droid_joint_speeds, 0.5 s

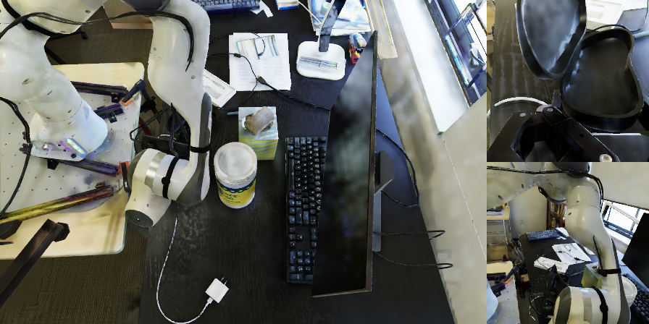R joints 19 61 -50 -143 93 74 -6, 311 -21 27, 27 86 -44, 95 -30 -1, 72. Camera 442 -538 880, 3 45 -89, 100 -7 0

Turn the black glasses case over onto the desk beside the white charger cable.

[-0.02, 0.03, 0.03, 0.03, 0.02, 0.00, -0.02, 0.64]
